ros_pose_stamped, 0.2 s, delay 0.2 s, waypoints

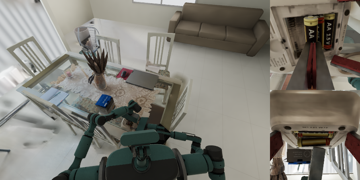R 410 19 52, 42 79 -44, -89 46 0, 71. L 421 54 74, -10 13 -99, -52 -85 -6, 0. Camera -90 20 1130, 65 -4 -76, -10 -99 -3
right_pose: {position: {x: 0.4096, y: 0.0187, z: 0.0521}, orientation: {x: -0.442, y: 0.726, z: 0.272, w: 0.452}}
right_gripper: {position: 0.0711}
left_pose: {position: {x: 0.4215, y: 0.0539, z: 0.0738}, orientation: {x: -0.960, y: 0.266, z: 0.065, w: 0.051}}
left_gripper: {position: 0.0000}

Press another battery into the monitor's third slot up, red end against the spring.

right_pose: {position: {x: 0.4099, y: 0.0191, z: 0.0525}, orientation: {x: -0.442, y: 0.725, z: 0.272, w: 0.452}}
right_gripper: {position: 0.0709}
left_pose: {position: {x: 0.4174, y: 0.0573, z: 0.0705}, orientation: {x: -0.961, y: 0.265, z: 0.063, w: 0.049}}
